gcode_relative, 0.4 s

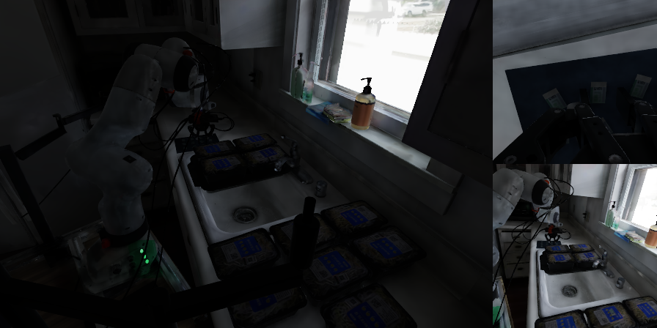R 521 441 30, -1 2 -100, -88 47 2, 34. Camera -92 -675 673, 54 66 -53, 78 -63 0

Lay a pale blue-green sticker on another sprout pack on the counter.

G91 G1 X-0.3 Y-0.1 Z-0.2 A0.2 B0.2 C0.1 S33.9
